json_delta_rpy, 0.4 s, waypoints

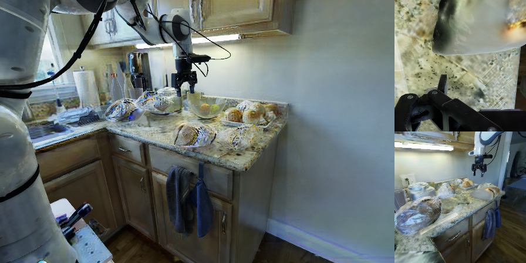R 666 157 210, 1 0 -100, -100 -1 -1, 88. Camera 8 -474 367, 71 61 -35, 64 -77 -4

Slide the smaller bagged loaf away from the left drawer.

{"arm": {"position": {"x": -6.9, "y": -7.4, "z": 22.0}, "rotation": {"roll": -0.2, "pitch": 1.1, "yaw": 0.5}}}
